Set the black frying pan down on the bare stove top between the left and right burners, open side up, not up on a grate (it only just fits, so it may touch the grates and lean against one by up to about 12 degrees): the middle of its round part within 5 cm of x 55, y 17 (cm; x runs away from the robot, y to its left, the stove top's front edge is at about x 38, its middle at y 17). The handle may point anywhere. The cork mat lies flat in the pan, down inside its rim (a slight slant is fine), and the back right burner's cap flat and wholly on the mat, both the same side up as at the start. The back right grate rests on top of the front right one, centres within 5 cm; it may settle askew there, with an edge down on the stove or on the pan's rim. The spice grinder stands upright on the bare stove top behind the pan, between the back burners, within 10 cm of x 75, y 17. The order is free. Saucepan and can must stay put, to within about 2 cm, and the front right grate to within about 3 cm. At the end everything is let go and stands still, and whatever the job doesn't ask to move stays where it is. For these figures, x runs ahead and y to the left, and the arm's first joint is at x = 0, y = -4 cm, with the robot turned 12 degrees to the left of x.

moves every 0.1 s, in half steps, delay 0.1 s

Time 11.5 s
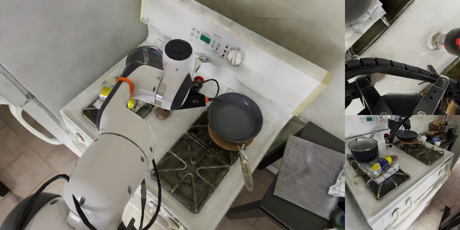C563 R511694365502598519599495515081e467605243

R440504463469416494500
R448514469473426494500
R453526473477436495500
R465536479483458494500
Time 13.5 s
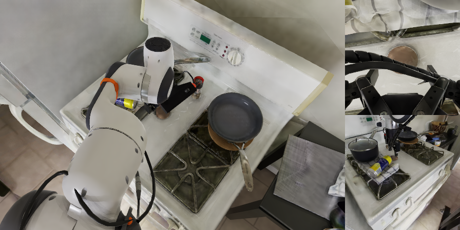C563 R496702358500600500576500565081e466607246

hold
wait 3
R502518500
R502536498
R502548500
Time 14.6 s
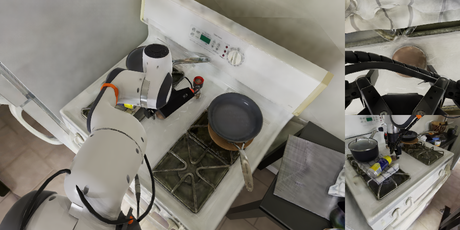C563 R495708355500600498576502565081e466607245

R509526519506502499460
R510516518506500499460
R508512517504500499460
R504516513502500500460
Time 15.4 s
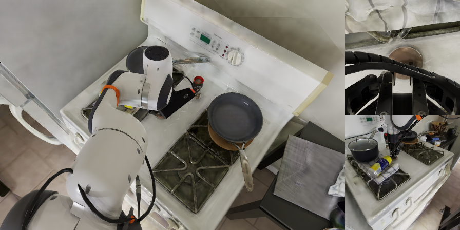C563 R496709357501600500576499565019e467607246

R499524504500500502485e503512510
R499524504500500502495
R499524504
R499524504
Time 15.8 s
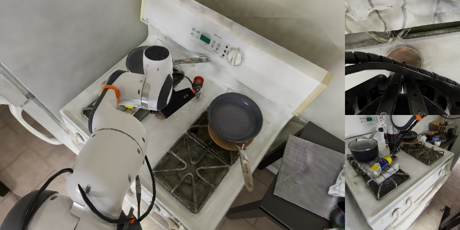C563 R496709357501600500576499565000e467607246

R499524504
R499524504
R499524504
R499524504
R499524504
R499510504
R499496504
R499488504
R499480504
R499480504
R499480504
R499480504
R499480504
R499480504
R497484504
R497490504
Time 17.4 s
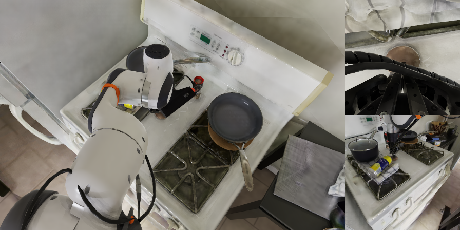C563 R496707357501600500577500564000e467607246

R498496502
hold
hold
hold
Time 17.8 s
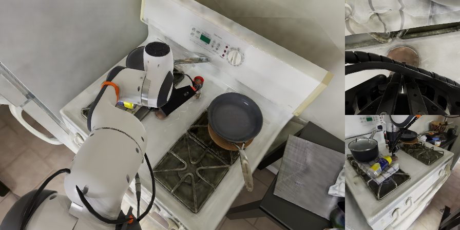C563 R496706358500600500577500564000e466607246

hold
hold
hold
R498500498500500500540
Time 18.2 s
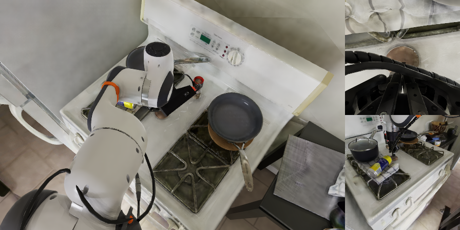C563 R496706358500600500576500565000e466607246

R498500498500500500540
R498500498500500500540
R498500498500500500540
R498500498500500500540
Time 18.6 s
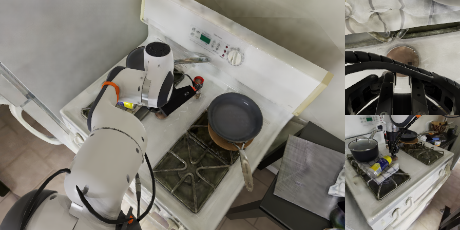C563 R496706358500600500576500565024e466607246

R498500498500500500540
R498500498500500500540
R498500498500500500532
R498500498500500500524
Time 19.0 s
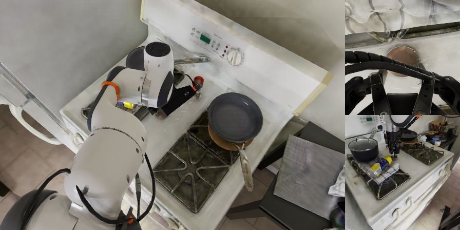C563 R496706358500600500576500565058e466607246

R498500498500500500515
R500500500500500500507
hold
hold
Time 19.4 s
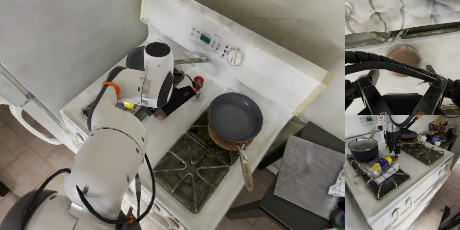C563 R496706357500600500576500565078e466607246

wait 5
R498510500
R496522501
R496528501
R497532504
R499532510
R502532512
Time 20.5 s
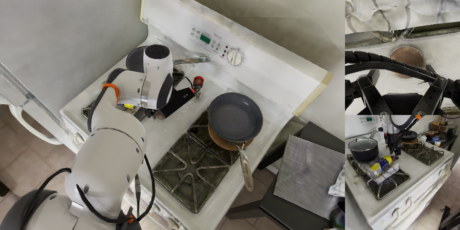C563 R495708356499600499576501565078e466607246

R504526515
R504522515
R506518515
R506516515
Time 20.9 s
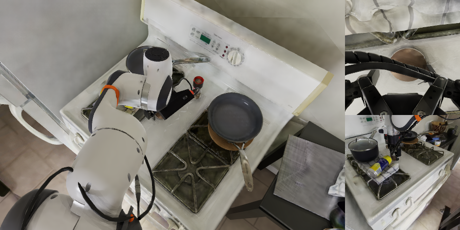C563 R494710356499600498576502565078e466608246

R506514515
R506514515
R506514513
R505510509
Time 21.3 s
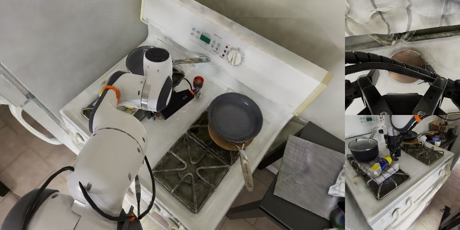C563 R494711357499600500576501565078e467608246

R505506507
R505500505
R506496503
R504494503
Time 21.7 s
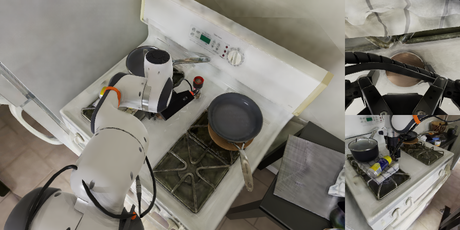C563 R495713357499600500576501565078e467609247

R504496503
hold
hold
hold
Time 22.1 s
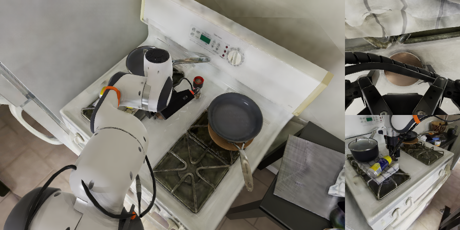C563 R495712358500600501576500565078e467609247

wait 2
R500502498
R498504498
R498504498
hold
R500500498498500500460
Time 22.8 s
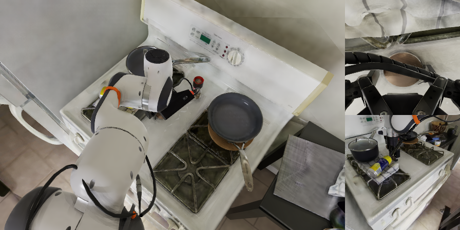C563 R495713358500600500576500565078e467609247

R500500498500500500460
R500498498500500500460
R500504498500500500460
R499504496500500500460
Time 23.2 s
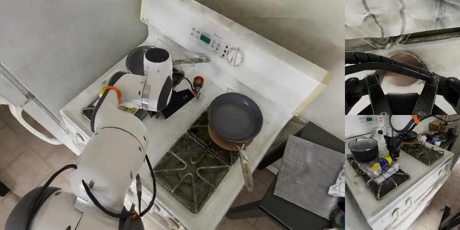C563 R495712358500600500576500565063e467609247

R499504496500500500460
R499504496500500500460
R499504496
R499504496
R499504496
R499504496
R499492496
R499478496
R499470496
R499460496
R499460496
R499462496
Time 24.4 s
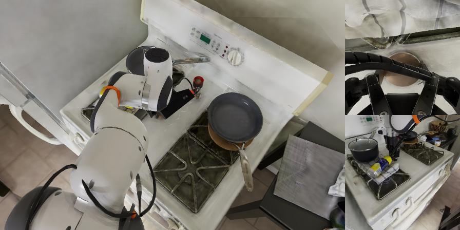C563 R495712358500600500576500565063e467609247

R498464498
R498466498
R498468498
R498468498
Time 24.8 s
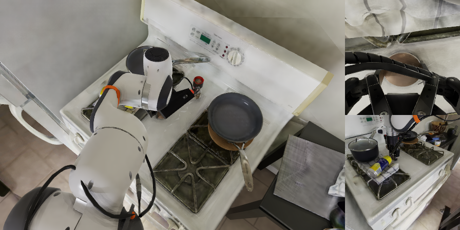C563 R495711358500600500576500565063e467609247

R498470498
R498478500
R498490502
R496500501
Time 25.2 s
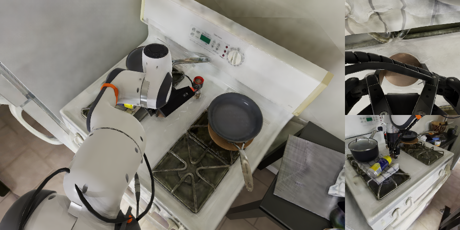C563 R495707357501600500576499565063e466607246

R495506503
R495508503
R495506503
R495506503
R497506504
R497506504
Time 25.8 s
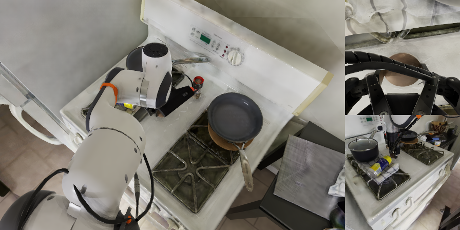C563 R495706357501600500576499565063e466607246

R500504502
hold
R501500504
R501498504
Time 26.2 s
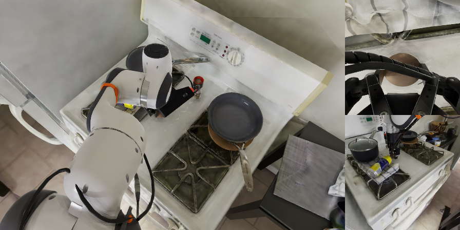C563 R495707357500600500577500564063e466607246

R501498504
R501498504
R507500507500510500490
R513500508500522500490
R525500512500544500490
R535502513498562500490
R542502516498576500490
R544504518496584497490
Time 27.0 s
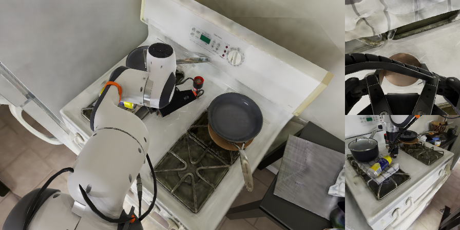C563 R498707358499600501588500547063e467609247

R542504520496588497490
R539504522496588497490
R539502522496588497490
R541502522496588497490
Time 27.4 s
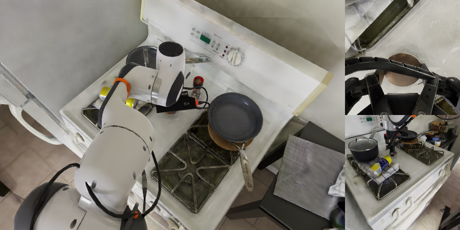C563 R503707360499600502599501512063e468612249

R542502520494586497490
R540504520494584497490
R534506519494570497490
R528508516496556497490
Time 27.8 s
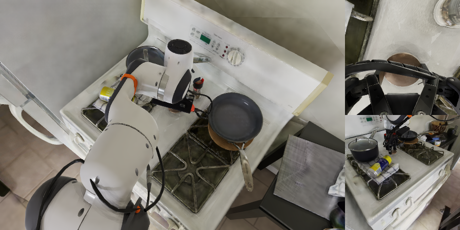C563 R510708363499600501594502465063e469616252

R528514516496536497490
R530520514496522497490
R531524512495512495490
R529526512495508495490
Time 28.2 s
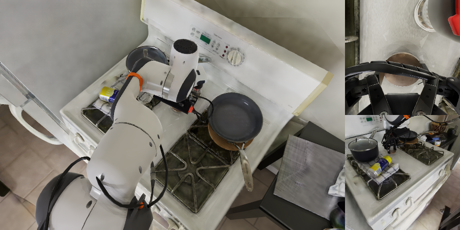C563 R514710365498600502586502450063e470621255

R521518509496506497490
R513510506496504497490
R508504503496504497519
R506504499496504497519
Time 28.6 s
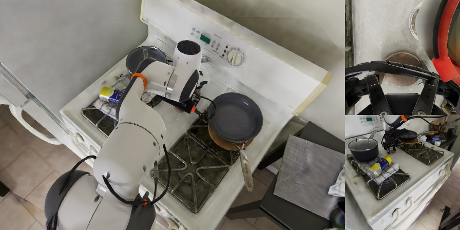C563 R516712366499600502586502449063e471624257

R504504499496504497519
R505504497494504497513
R502502498496504497500
R502502500
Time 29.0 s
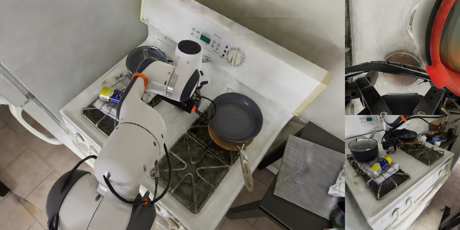C563 R517712366499600501585501448082e471625257

hold
hold
hold
hold
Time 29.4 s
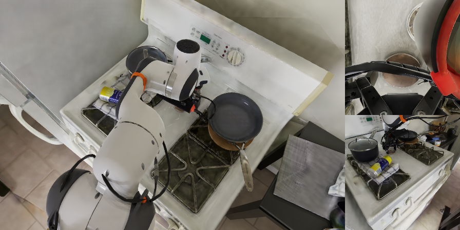C563 R517713367500600500585500447082e470626258

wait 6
R498474498
R499450496
R498400486505508497492
R495360475509516493492
R511336453513524492485
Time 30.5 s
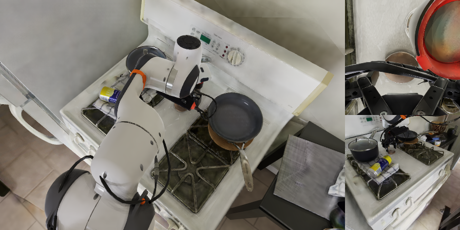C563 R518706367501600502584500445077e470624256

R524330427515530494491
R561374397515534506486
R592420377518538519493
R621468369518538527488
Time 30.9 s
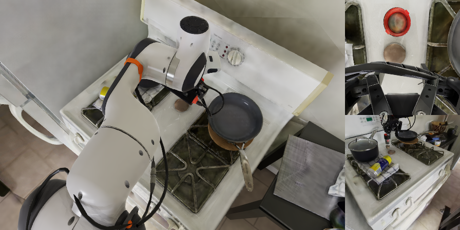C563 R522684363504600509576502436063e468612249

R637498372518538531494
R640510380520534529488
R634510391520532527493
R629508397517522521493
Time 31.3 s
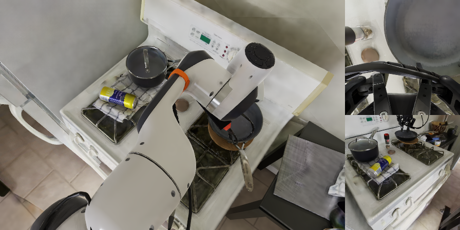C563 R546679342490598519557521420046e477606237

R629506401512514514500
R622510406507504507500
R621514416
R597514441
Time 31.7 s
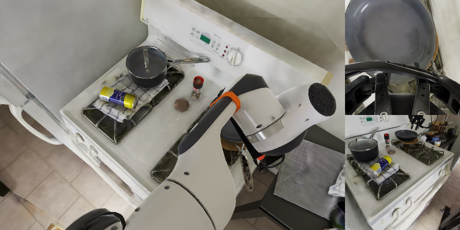C563 R567680325485595526547530417041e485607231

R576512462
R544510486
R522506501
R509502505
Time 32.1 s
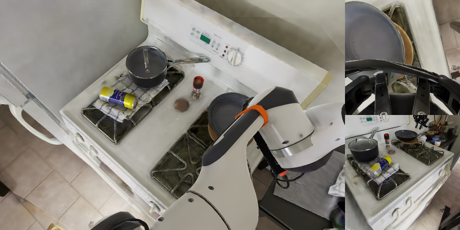C563 R577681318484595527546531417041e491611230

R505500505
R504500503
R504502503
R502504500
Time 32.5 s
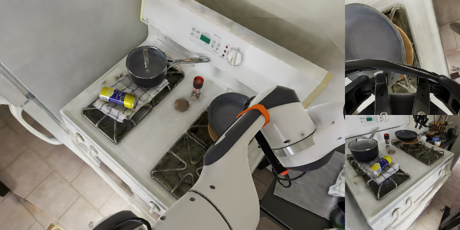C563 R578681318484595527547531417041e491612230

hold
hold
hold
hold
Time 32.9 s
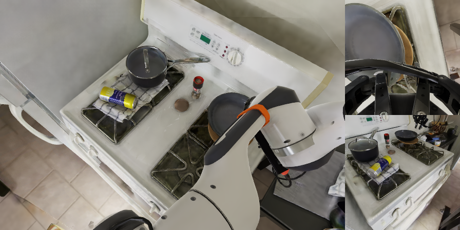C563 R578682319484595527548531418041e492613231

hold
R497516504
R495532509
R492546513
R492554515
R492554517
R492550517
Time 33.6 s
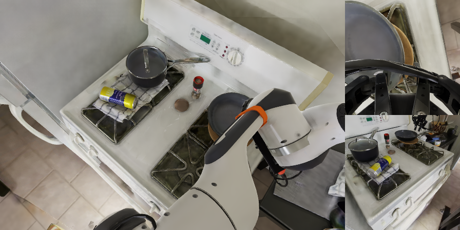C563 R577687320483595526548531418041e492615232

R492542515
R492538513
R493526509501502496460
R495516505503502496460
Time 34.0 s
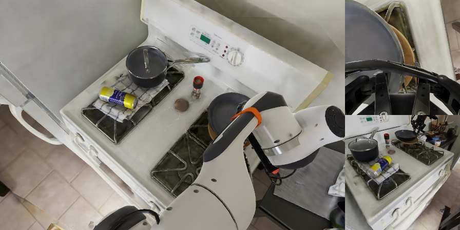C563 R577693322483595526548531418040e493616233

R495508503502502498462
R498504502502502498471
R498502502502502498480
R498502502500502498489
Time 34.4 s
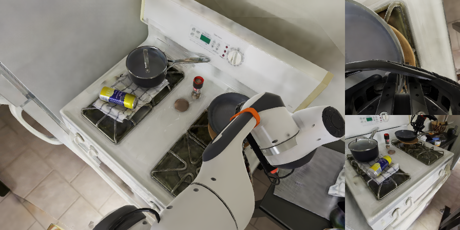C563 R576694322483595526548531418008e493616233

R496502501500502498495
R496502501500502498495
R496502501500502498495
R496502501
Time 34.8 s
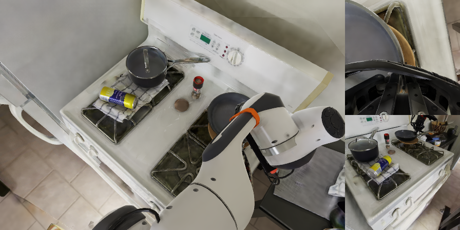C563 R577694322484595526548531418005e492616233

R496502501
R496502501
R496502501
R496488501
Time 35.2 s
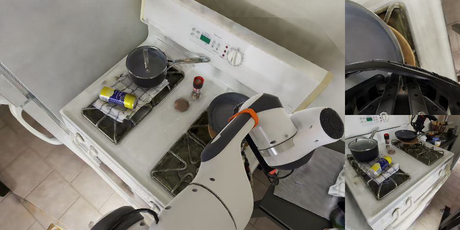C563 R577694322485595527548531418005e492615233

R496472501
R496452501
R496432499
R498424498
R503418494
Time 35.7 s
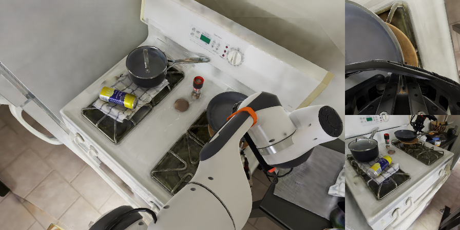C563 R576693323485595527548531418005e491614233

R505428491
R508440489
R508454489
R510460489
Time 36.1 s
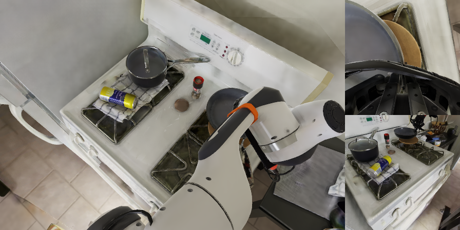C563 R575688324485595527548531418005e491614232

R510460489
R510460489
R510464489
R509474491
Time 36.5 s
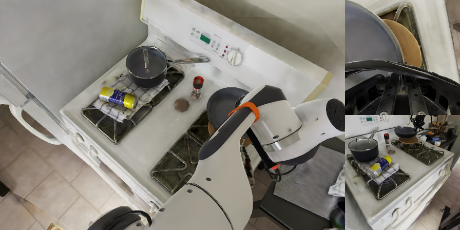C563 R575686323484595527548531418005e491614232

R507486493
R503498496
hold
R500506502
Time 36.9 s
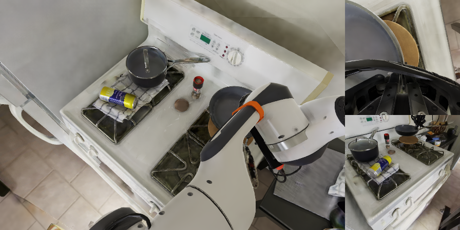C563 R576682322484595526547531417005e491614232

R499506504
R499506504
R499506504
R499504504
R499502504
R499500504
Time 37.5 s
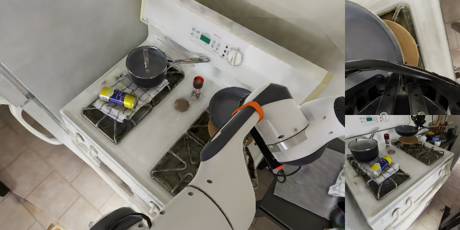C563 R576683322484595526547530417005e491614232

hold
hold
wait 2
R478500495502504498495
R455502488502510498495
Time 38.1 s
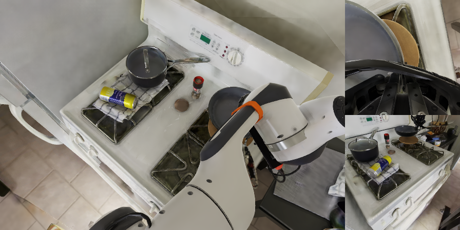C563 R576683322484595526548530417005e491613232

R418504477500516500495
R384502464500522502495
R351500451500528502495
R331500438502532502495
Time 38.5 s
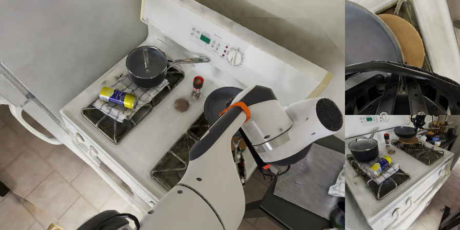C563 R569685323487595527542530414005e485606230

R310502431502536502495
R296506425502538502495
R288508428504540501495
R285508434504540501495
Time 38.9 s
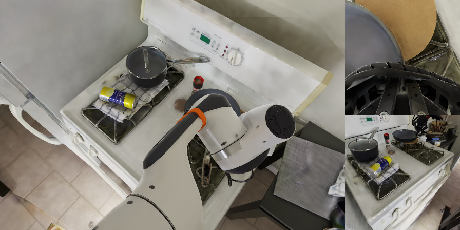C563 R546686319491596528527529408005e469592221

R288508444504542501495
R293508451504542499495
R306510459503542496495
R319510463503540496495
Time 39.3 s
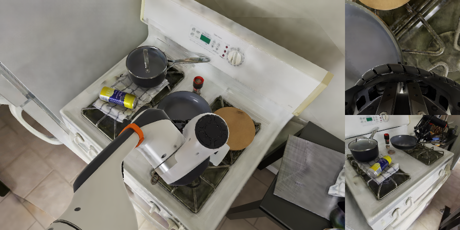C563 R516688317495595530508530405005e453584210

R360524464503532496495
R396536465503524494495
R444554466503516494495
R476566468501510494495
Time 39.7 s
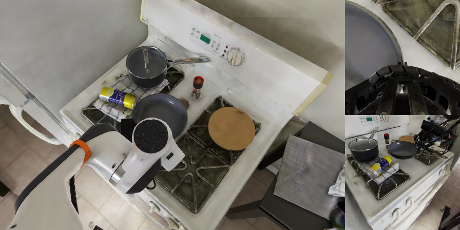C563 R492693316499595530495530405005e443581203

R498562473503506496495
R506554483503504496495
R507544491
R507538495
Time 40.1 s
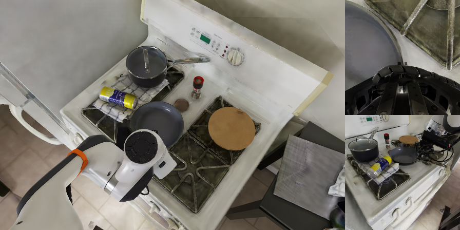C563 R490702313501596529492529405005e444582204

R505524497
R501516494
R499508492502500498525
R499504492502500498525
